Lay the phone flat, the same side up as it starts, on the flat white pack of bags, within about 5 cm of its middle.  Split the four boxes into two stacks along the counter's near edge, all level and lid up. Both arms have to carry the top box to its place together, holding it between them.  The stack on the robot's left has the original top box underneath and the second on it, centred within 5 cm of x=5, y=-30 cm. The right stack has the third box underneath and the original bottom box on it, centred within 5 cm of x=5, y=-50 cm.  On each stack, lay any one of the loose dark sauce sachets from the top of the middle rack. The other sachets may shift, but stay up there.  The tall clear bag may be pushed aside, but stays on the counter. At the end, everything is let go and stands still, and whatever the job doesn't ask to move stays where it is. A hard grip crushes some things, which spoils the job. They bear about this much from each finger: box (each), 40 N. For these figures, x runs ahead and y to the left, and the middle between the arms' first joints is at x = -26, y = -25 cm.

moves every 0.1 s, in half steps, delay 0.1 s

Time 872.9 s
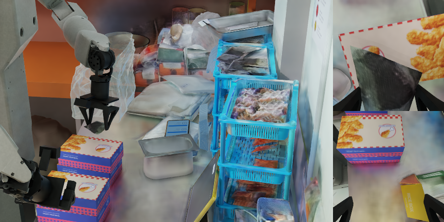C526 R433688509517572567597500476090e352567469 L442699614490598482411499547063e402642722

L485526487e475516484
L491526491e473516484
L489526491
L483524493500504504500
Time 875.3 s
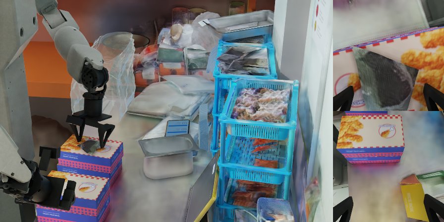C526 R433688509517572567597500476090e352567469 L438708610490598481413500549086e395646717

L521426510
L548414520496492496500
L566412527494486494500e518486523
L563434531494486494500e506490522
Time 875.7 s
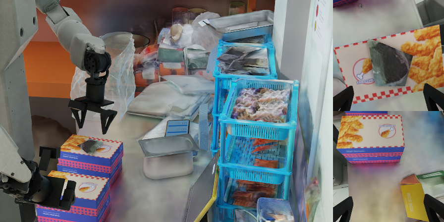C526 R433688509517572567597500476090e352567469 L445692613491597478411502545086e398644720

L550456528494486496500
L548470528494484496500
L552472530492482497500
L556470530492482497500
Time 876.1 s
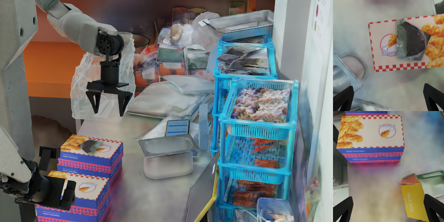C526 R433688509517572567597500476090e352567469 L456684619496596472406506534086e399642723

L558468530492482497500
L556470528492484497500
L556470528492482497500
L556470530492482497500e492506495
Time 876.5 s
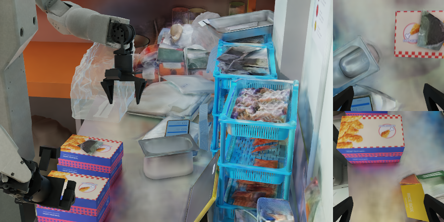C526 R433688509517572567597500476090e352567469 L468677624503594466403511522086e399641725

L556470530492482497500e489508489
L552474526492484499500
L550474518492484499500
L556470522492484497500
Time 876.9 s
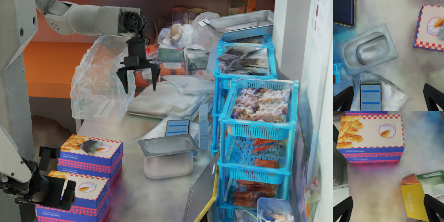C526 R433688509517572567597500476090e352567469 L480671631509592462401513509086e398642725

L560468526492482495500
L560468526492482497500e500510476
L558468524490482497500e500514468
L556468518490484497500
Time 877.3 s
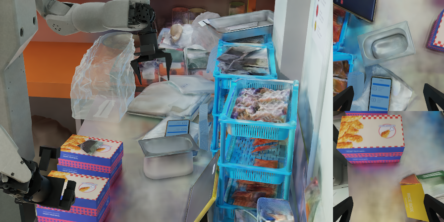C526 R433688509517572567597500476090e352567469 L494663638518589458402517494086e399642722

L552474518492484499500
L558470522492482497500
L564464525490482495500e511510465
L564460525490482495500e513510459
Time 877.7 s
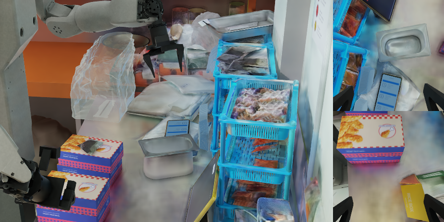C526 R433688509517572567597500476090e352567469 L504658643524586455403518482086e401644718

L558468518490484497500
L553470514490484499500
L560466522490482497500
L568464527490478495500e520506452
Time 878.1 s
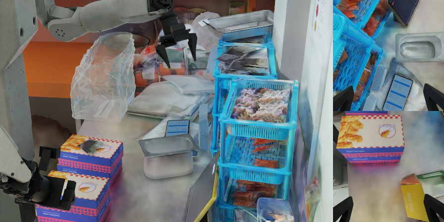C526 R433688509517572567597500476090e352567469 L515652648532582453407518469086e404645711

L568468525490478495500e520508440
L565480511486474495500
L562486503481472493500
L563494505481468493500
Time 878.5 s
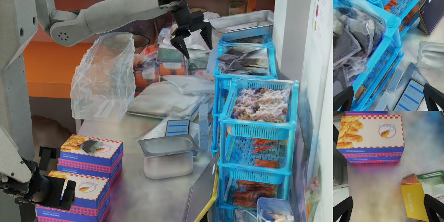C526 R433688509517572567597500476090e352567469 L530647653545576453415519450086e407646700

L559498506482466495500e502512400
L552506498482468495500e498512388
L547508490481468493500e496508388
L533510485484478495500e497504412
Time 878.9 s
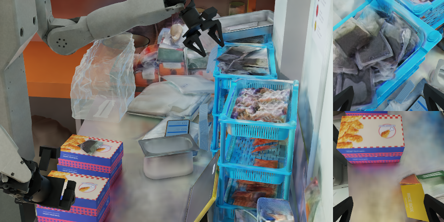C526 R433688509517572567597500476090e352567469 L541647657559569458431516430086e408647685

L523512484486484499500
L519510493490484499500
L520506498492484497500
L516504497494488496500
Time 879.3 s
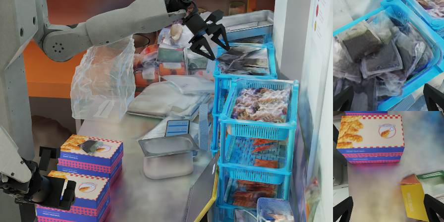C526 R433688509517572567597500476090e352567469 L546649656565565460440512421086e407647673

L512504493494492498500
L512506495494492498500
L514504497494490498500
L514504499494490498500
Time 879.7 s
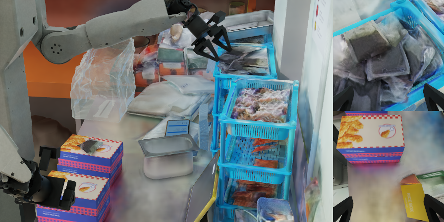C526 R433688509517572567597500476090e352567469 L548651656568563463445510417086e407647668

L510502493494494498500
L506500494
L504496498e502500506
L504496502e503500510
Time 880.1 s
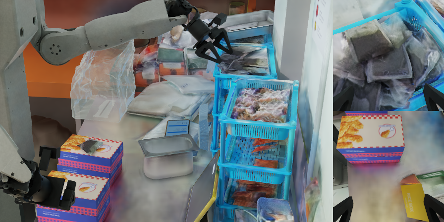C526 R433688509517572567597500476090e352567469 L549652655570561463448507415086e406647665

L502498504
hold
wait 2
L513508491500494500500
L521516484502488500500
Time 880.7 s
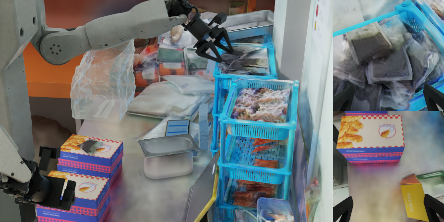C526 R433688509517572567597500476090e352567469 L550652656571561464449508414086e407646665

L516514477500492500500
L512512471
L513512485e509498513
L515510491e510500521
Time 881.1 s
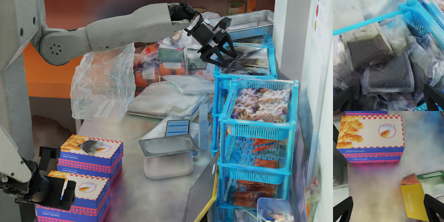C526 R433688509517572567597500476090e352567469 L553655651572561467453508412086e408645662

L512510503
L508508505
L506506498
L508508493
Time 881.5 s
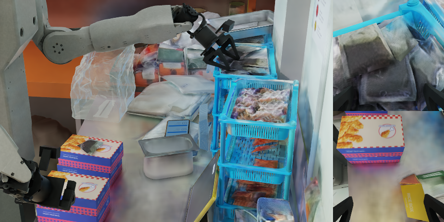C526 R433688509517572567597500476090e352567469 L555656651572562467452508412086e410645664

L508506495e507500517
L506504496e506502522
L504508500
L502506504
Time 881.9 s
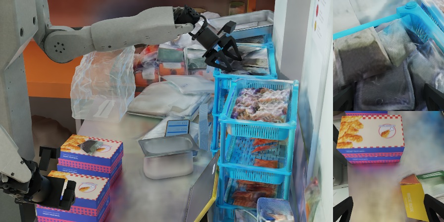C526 R433688509517572567597500476090e352567469 L556657649572561466452508413086e411645666

L502504504
L500506504
L500506504
L498506504
L498504504
L500502504
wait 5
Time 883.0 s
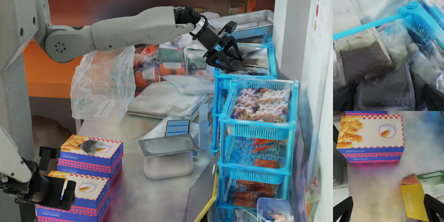C526 R433688509517572567597500476090e352567469 L557657650572561466452508413086e411645666

L500500500500500500495
L500500500500500500495
L500500500500500500492
L500500498498500500492
L500500496498500500492
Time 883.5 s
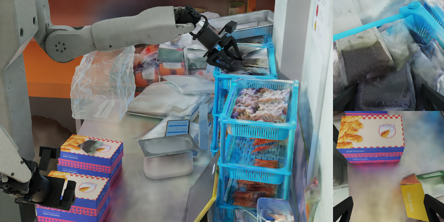C526 R433688509517572567597500476090e352567469 L557657651572561467453508412076e411645666

L498500494498502500492
L498500494500502500492
L500500496500500500492
L500500498500500500492
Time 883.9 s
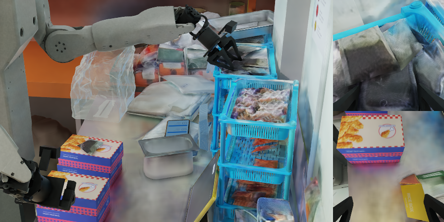C526 R433688509517572567597500476090e352567469 L557657651572561467453508412069e411645666

L500500498500500500492
L500500500500500500506
hold
L492496503
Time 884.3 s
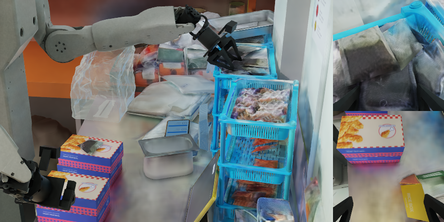C526 R433688509517572567597500476090e352567469 L557657651572561467453508412068e411645666

L484494507
L473492514
L465488519
L463478521
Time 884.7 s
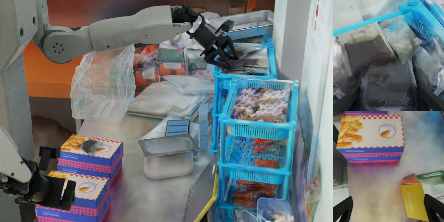C526 R433688509517572567597500476090e352567469 L553656653572561467453507412068e408646667

L463470521
L467452517e484510529
L471438516
L485456513
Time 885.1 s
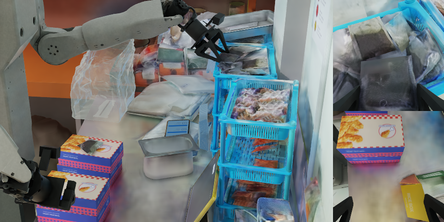C526 R433688509517572567597500476090e352567469 L545649656571562467453508412068e404649671

L499478508
hold
hold
hold
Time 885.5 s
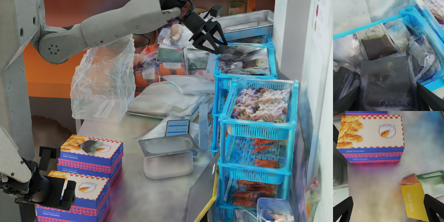C526 R433688509517572567597500476090e352567469 L545645657572561468453509412068e403649674

hold
L485500487500510500500
L470500474500520502500
L453504467500528502500
L450508470500530502500
L445512466502528502500e473510518
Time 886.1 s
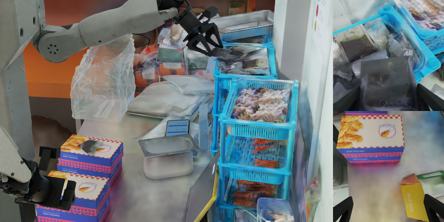C526 R433688509517572567597500476090e352567469 L537646649564562454438506422068e401650678

L447514464502528502500e474508506
L446516454500526500500
L446516450498526500500
L446522454500524502500
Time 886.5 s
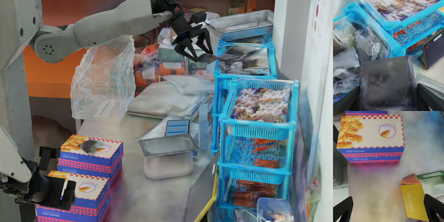C526 R433688509517572567597500476090e352567469 L527649640553562443424506436068e396652682

L449524462502522502500
L451524462500520500500e469508488
L451526460500518500500e468508480
L448530452500518502500
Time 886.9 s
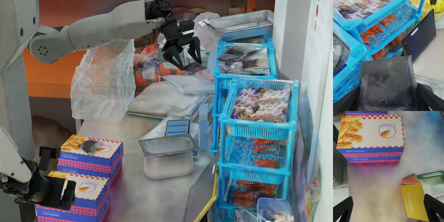C526 R433688509517572567597500476090e352567469 L517654633545563437416507447069e391653683

L446526448498520502500
L451524456498518502500
L451526458500518502500
L451526458500518500500
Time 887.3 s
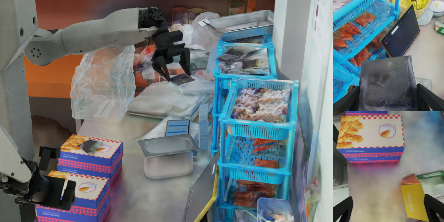C526 R433688509517572567597500476090e352567469 L507659623535564431409505459069e386654681

L449526456500518500500
L449528456500518502500
L449528458500520502500
L451528460500520502500
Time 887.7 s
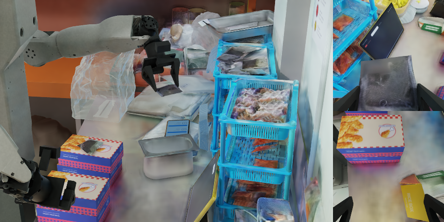C526 R433688509517572567597500476090e352567469 L497664613525563427404505471069e382655681

L451526460500518502500
L451530460500518502500
L449530458498518502500
L449530458500518502500
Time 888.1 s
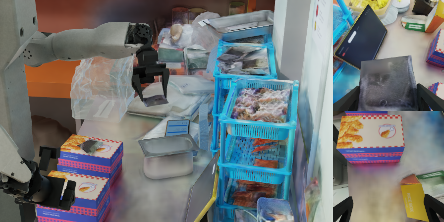C526 R433688509517572567597500476090e352567469 L487669604515563424401504484069e379655681

L449528458500518502500
L451528456500520502500
L453528459500518502500
L453528459500518502500
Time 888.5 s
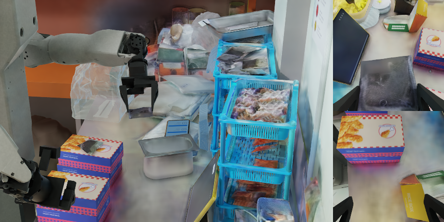C526 R433688509517572567597500476090e352567469 L477674595504564423400503497069e377656681

L449526458500520502500
L449528456500520502500
L453528457500518500500
L453526455498518500500
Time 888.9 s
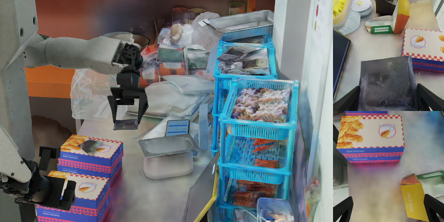C526 R433688509517572567597500476090e352567469 L467680587493564423401502511069e376656680

L451524456498518502500
L451526456500518502500
L453526455500518502500
L452524453500518502500
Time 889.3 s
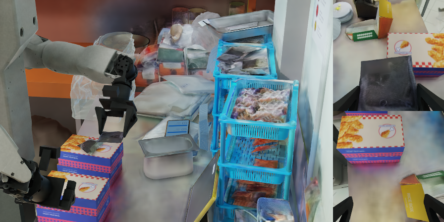C526 R433688509517572567597500476090e352567469 L456686578482563425403501524069e375656677

L454524453500518502500
L456520453498518500500
L454522453498520500500
L454526455500518502500e515498489
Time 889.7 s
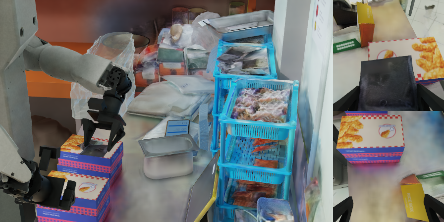C526 R433688509517572567597500476090e352567469 L447691568472563427407500536069e376655674

L457528457500518502500e517498489
L467532464500514500500
L474534472500510500500
L482528479498506500500
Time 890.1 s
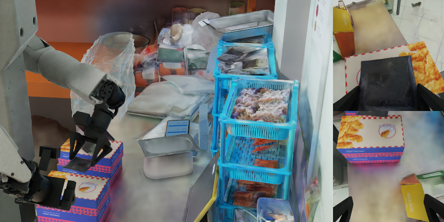C526 R433688509517572567597500476090e352567469 L438698561463563431411499546069e378655672

L487526485
L491524489e510500503
L491522491500502500500e513500507
L494518494
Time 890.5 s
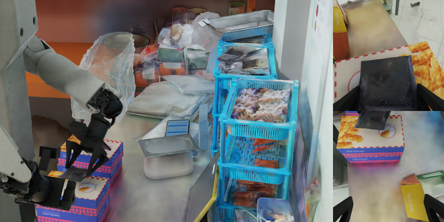C526 R433688509517572567597500476090e352567469 L434702558461562432413499549069e378655670

L504516500
L504514498
L500514496
L498514498e513500509
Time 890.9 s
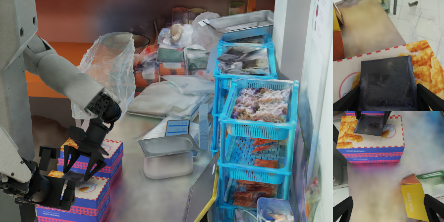C526 R433688509517572567597500476090e352567469 L434706558462562432412499548069e379655671

L498512498e513500511
L502506500
L506504502
L506502502
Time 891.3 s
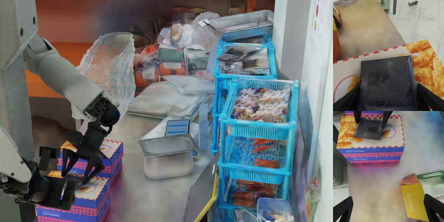C526 R433688509517572567597500476090e352567469 L433707557461562432413499549069e380655671

L504500502
hold
L504500502
L504500502
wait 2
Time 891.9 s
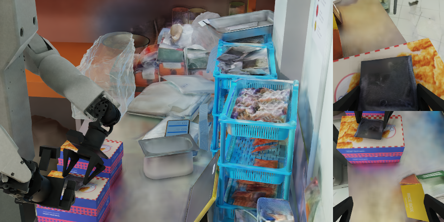C526 R433688509517572567597500476090e352567469 L434708557462563432413499549069e380655671

hold
hold
L500500500500500500517
L500500500500500500517
L500500500500500500511
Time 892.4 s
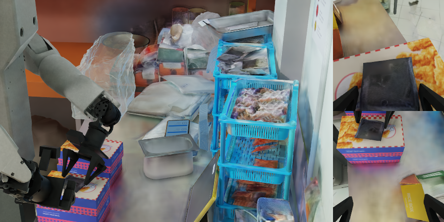C526 R433688509517572567597500476090e352567469 L434708557462563432413499549083e380655671

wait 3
L500494502
L502486504
L507460516
L512438525
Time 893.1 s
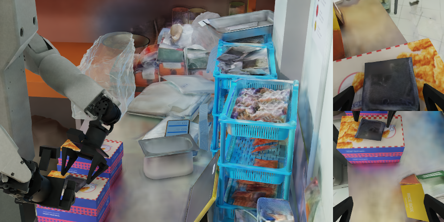C526 R433688509517572567597500476090e352567469 L435704558462563432413500549084e381655673

L519416535
L521408539
L519412537
L518422531
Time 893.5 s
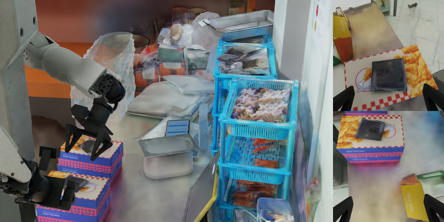C526 R433688509517572567597500476090e352567469 L439687565462562432412500548084e382655678

L509458517
L500488506
L496502502
L494504500
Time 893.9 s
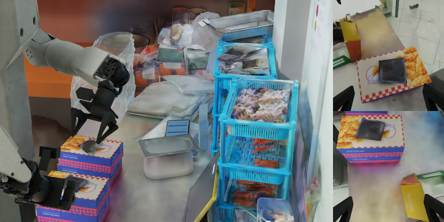C526 R433688509517572567597500476090e352567469 L442680567463562431412501548084e384655680

L494504500
L496502500
hold
hold
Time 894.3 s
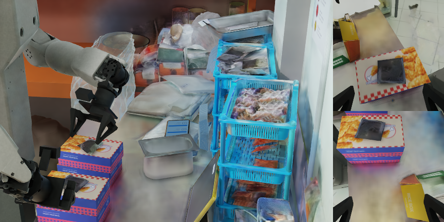C526 R433688509517572567597500476090e352567469 L441681568463562431412501548084e384655680

hold
hold
hold
hold
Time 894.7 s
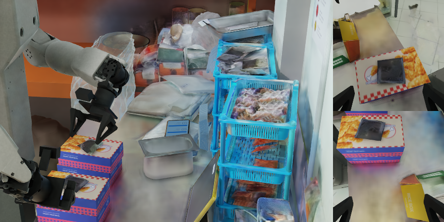C526 R433688509517572567597500476090e352567469 L441681568463563431412501548084e384655680

hold
hold
hold
hold
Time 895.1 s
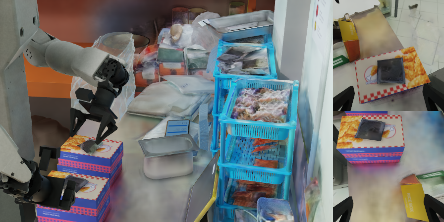C526 R433688509517572567597500476090e352567469 L441681568463563431412501548084e384655680

hold
hold
hold
hold
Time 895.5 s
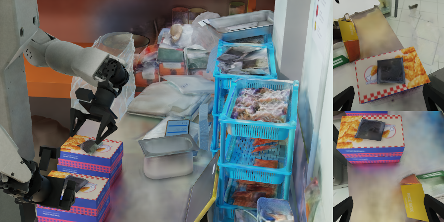C526 R433688509517572567597500476090e352567469 L441681568463563431412501548084e384655680

done
